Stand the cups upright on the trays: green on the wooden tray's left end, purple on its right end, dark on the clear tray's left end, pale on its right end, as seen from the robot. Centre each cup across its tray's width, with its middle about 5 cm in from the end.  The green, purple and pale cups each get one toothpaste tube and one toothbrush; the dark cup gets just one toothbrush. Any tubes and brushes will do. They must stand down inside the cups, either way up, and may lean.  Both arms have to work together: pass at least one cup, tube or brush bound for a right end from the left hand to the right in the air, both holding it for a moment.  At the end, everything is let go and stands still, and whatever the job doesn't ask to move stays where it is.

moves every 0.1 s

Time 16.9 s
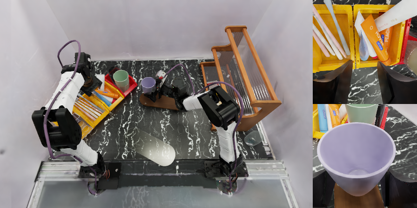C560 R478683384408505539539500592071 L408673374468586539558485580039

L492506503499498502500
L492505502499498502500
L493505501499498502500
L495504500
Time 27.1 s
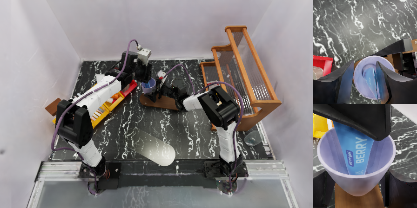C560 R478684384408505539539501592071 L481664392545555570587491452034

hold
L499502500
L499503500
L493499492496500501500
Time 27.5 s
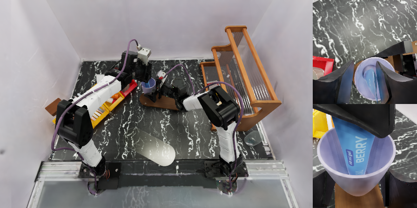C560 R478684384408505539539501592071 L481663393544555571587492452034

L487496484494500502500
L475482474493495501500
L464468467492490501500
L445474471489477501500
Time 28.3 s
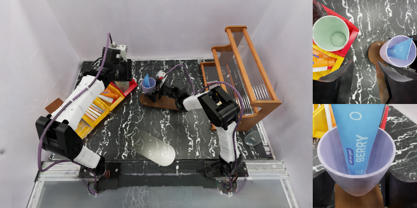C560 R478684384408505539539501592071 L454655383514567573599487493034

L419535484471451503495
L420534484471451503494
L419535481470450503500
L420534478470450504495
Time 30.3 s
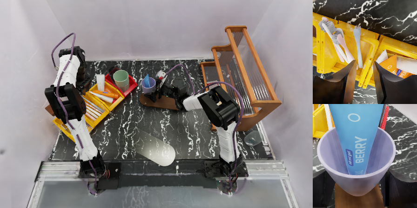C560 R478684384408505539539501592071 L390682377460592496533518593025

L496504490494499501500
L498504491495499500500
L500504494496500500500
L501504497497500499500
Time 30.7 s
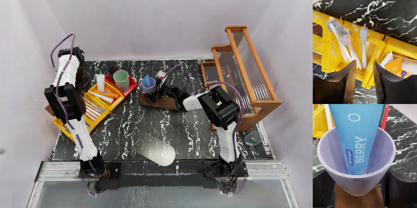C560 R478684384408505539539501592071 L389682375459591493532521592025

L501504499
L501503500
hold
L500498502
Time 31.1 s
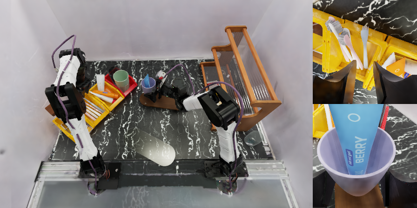C560 R478684384408505539539501592071 L389683374460591491532524592025

L501498502
L501498502
L501498502
L500498502
L500498502
L500498502
L501498502
L500498502
L500498502
L500498502
L503505503502501498494
L505511504502501495494
L504520501502501495494
L502526497500501496500
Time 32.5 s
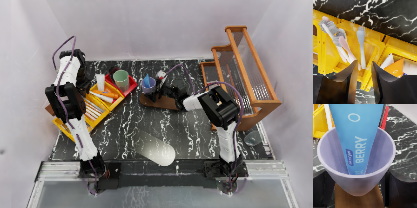C560 R478684384408505539539501592071 L390687374463592491532522592018

L500527494499501497500
L498520496
L497513498502500500500
L496508497
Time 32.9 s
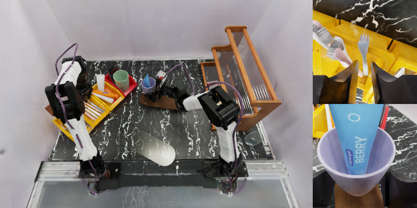C560 R478684384408505539539501592071 L389694372464593487532525591017

L498502500503500501500
L499500501503500501500
hold
hold
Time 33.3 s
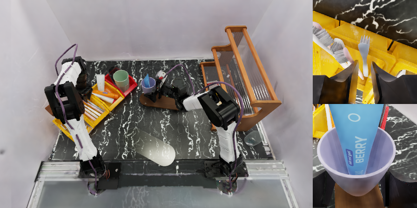C560 R478684384408505539539501592071 L389695372464593488532524592017

hold
hold
hold
hold
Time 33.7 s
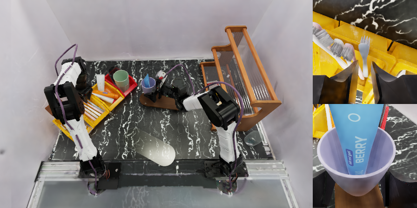C560 R478684384408505539539501592071 L388695372464593489532523592017

hold
hold
hold
L500499500500501501482
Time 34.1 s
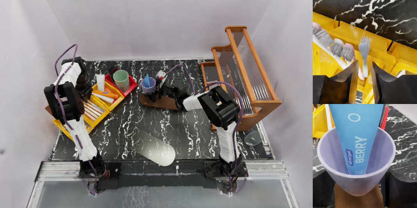C560 R478684384408505539539501592071 L388695372464593490532523592013

L500499500500501501482
L500499499499500501490
L501499498499500500493
L501499498499500500493
L500499498499500500493
L502490498499500503493
L502481498500499506493
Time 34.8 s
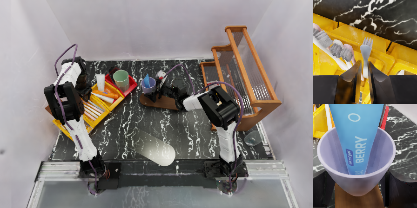C560 R478684384408505539539501592071 L388695372463592490532523592007

L498470495498500506493
L493461493496500505493
L492442496498502509493
L491430495500503513493
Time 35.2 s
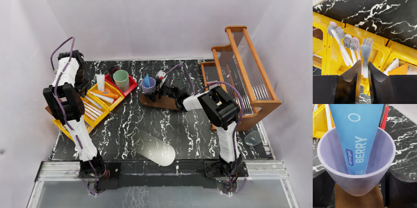C560 R478684384408505539539501592071 L386682374457590493531522593007

L497426489502506516493
L503426482504508517493
L513427470508511516493
L517426464512513515493
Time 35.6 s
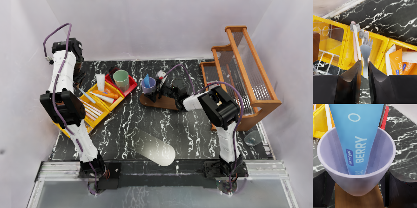C560 R478684384408505539539501592071 L389660370445583505535518592007

L522433453513514513493
L524439450513515513493
L530447455515517512493
L535451461516518512493
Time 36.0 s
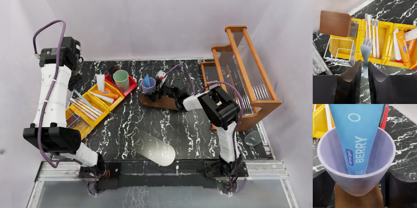C560 R478684384408505539539501592071 L399638352439574529549506587007

L545456472521521510493
L552459480525523509493
L563466492529527507493
L571470503532529505493
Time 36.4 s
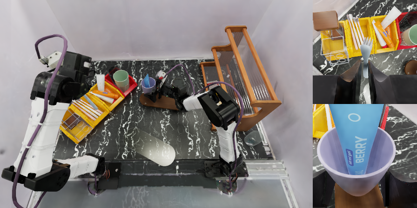C560 R478684384408505539539501592071 L418625341449557565574490567007

L579475514532531503493
L586477521532533501493
L590478529530535500493
L594478533528537499493
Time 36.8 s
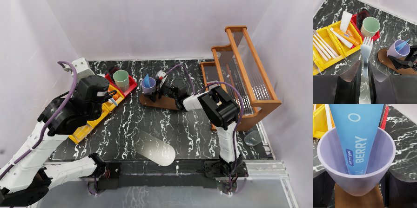C560 R478684384408505539539501592071 L443622343481535592593478528007

L587477546523535500493
L585478556519535501493
L577471566515533501493
L569468572512531501493
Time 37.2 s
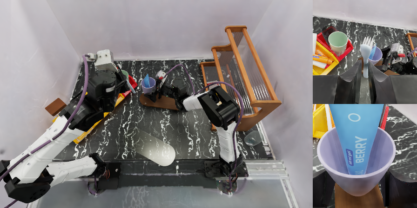C560 R478684384408505539539501592071 L462620357506522597598478499007

L559467571510527500493
L553461566511525497493
L542481549509521497493
L533503536507517499493
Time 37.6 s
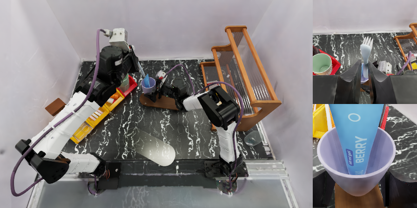C560 R478684384408505539539501592071 L473615375523519596596479481007

L523514521504513500493
L517516513503509500493
L513510511503507499493
L512504510503505499493
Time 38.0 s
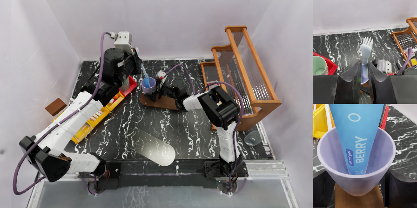C560 R478684384408505539539501592071 L475620377529519594595480475007

L510499510504504498493
L509497510504503498493
L509497509504503498493
L508499509503503499493
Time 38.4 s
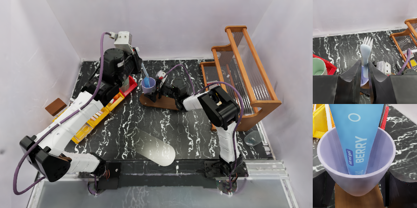C560 R478684384408505539539501592071 L476619378529517594594479474007

L507500508502503499493
L506503507
L504503505
L502502502
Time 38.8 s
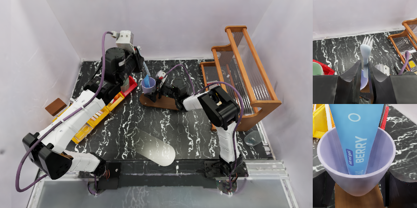C560 R478684384408505539539501592071 L477620380532515594594479472007

hold
hold
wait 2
L504497496508501502493
L509493494517502503493
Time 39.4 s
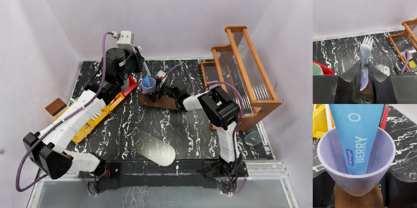C560 R478684384408505539539501592071 L478621380532514594594481471007

L510509490517503503493
L509516488516502500493
L505525490513501498493
L503532494510500497493
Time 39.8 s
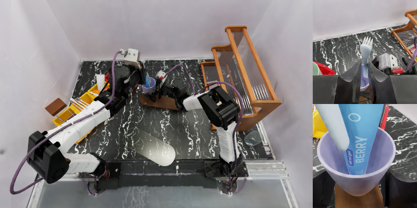C560 R478684384408505539539501592071 L480637378535510593593488466007

L502535496508499496493
L502535497507499496493
L503532498506499496493
L502533499505500497493
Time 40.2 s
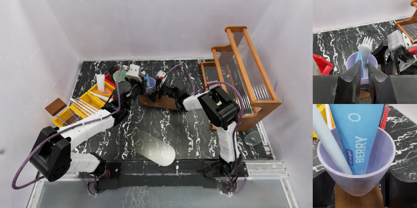C560 R478684384408505539539501592071 L479653376535508593594489466007

L502525499504500497493
L501517499504500498493
L502503500504500497493
L503497499503500498493
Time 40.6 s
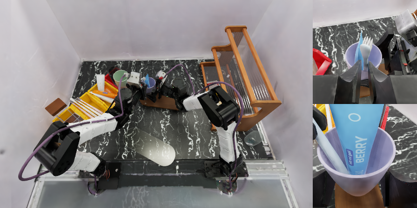C560 R478684384408505538539501592071 L478661376535507594593489466007

L504495499
L504496499
L502498499501500499514
L502498499501500499513
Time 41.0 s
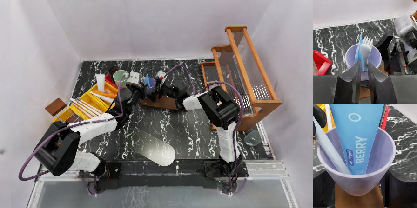C560 R478684384408505538539501592071 L478660376535505594593488466013

L502499499501500500512
L502500499
L501502499
L501503499
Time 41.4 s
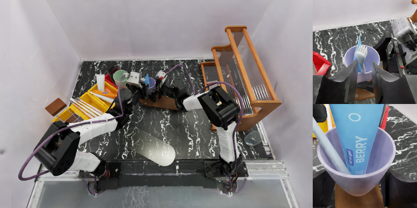C560 R478684384408505538539501592071 L479659376535504594593488466019

L500502500
L496501491498500501500
L491500483496500502500
L486487470495499503500
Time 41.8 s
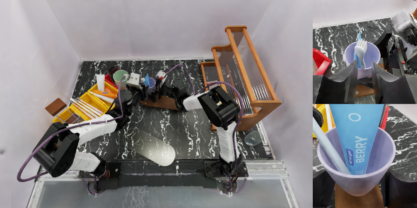C560 R478684384408505539539501592071 L478660374535507594593489466019

L482470461495499502500
R507497501501505501490 L466470460488497502500
R514494501502511502490 L450482464478495503500
R527494500502521502490 L436500484469491505500
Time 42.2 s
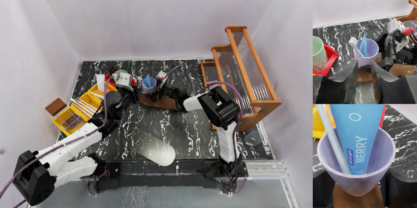C560 R480686384410506544544501590071 L469647363532511594594487469019

R537491499502528502490 L428513499463488505500
R542482498503534503490 L428528515458487506509
R543475498506536504490 L432537521456488506509
R545475498506538504490 L441535532456487504509
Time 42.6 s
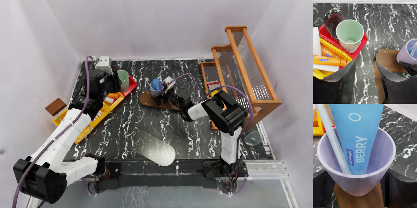C560 R492687382427509568568499573071 L443649372511542590599487494028

R549481498505539504490 L448529537459487503500
R551485498503539503490 L465520543467488501500
R553487497503540503490 L476516545474488500500
R554487496503540503490 L489519534482492500500
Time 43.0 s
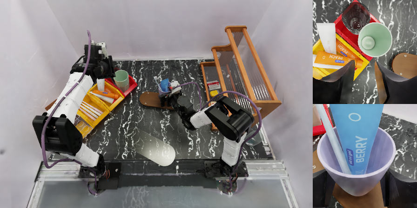C560 R504686380455508589589496546071 L433657391500568574599490510030

R554487494504540503490 L493522526488495500500
R554490493503540503490 L494523509491496500500
R555493491502539502490 L495517502494497500500
R550493491502537502490 L495505499497498499500
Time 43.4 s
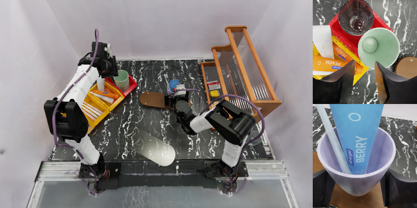C560 R517684379488506599599494512071 L433666396498574567599492512030

R547494491502535502490 L495499498
R538497492502529503490 L495497498
R530499494502524503490 L495497498
R521505495501517502490 L495497498
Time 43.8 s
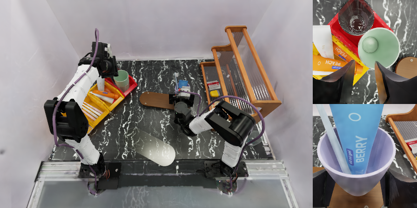C560 R528683378515503599599495485071 L433666396498574567599492512030

R513511496500512500490 L495497498
R506512497499507500490 L496497498
R501511498499503499490 L497497498
R499506499 L499497498
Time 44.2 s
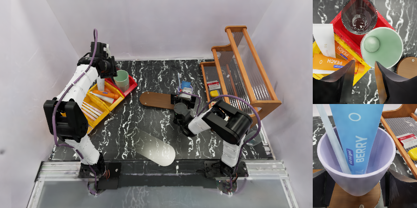C560 R531684377522503597597495478071 L431666396497575566599492514030

R498504500 L501496500
R498506499 L501497500
R498507499 L502497500
R498506499 L501499500
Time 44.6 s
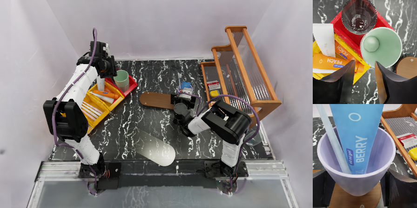C560 R531685377523503597597496478071 L431665396498575566599491514030

R498504500
hold
hold
hold
hold
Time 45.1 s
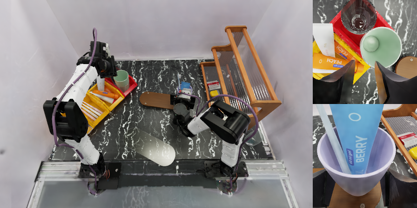C560 R530686377522503597597495478071 L431665396498575566599491514030

hold
hold
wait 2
R501506499 L500505506501500501500
R502511498500500501490 L500510511502501501500
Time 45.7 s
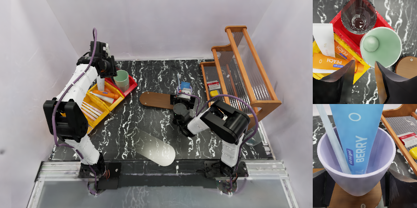C560 R530686377522504597597495478071 L431665396498575566599491514030

R502517498499501500490 L499520517
R502520497 L499531521
R501514499 L498540519500502500500
R499508500502500502490 L498544515498502500500
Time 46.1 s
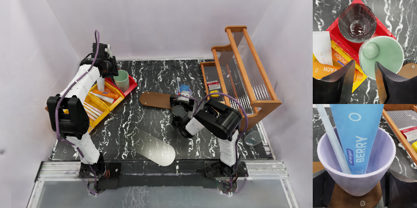C560 R531692377523505597597494477071 L431671400498574567599490514030

R499502500502500502490 L496537511498501501500
R499502500 L496528509499499501500
R500502500 L497519506
R500502499 L497515503
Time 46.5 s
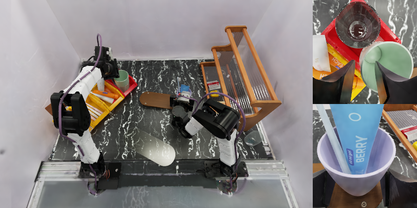C560 R530692377524504597597495476071 L431676402498575566599490514030

R500502499 L497513502
R500502499 L497514501
R500502499 L497515500
R500502499 L497515500
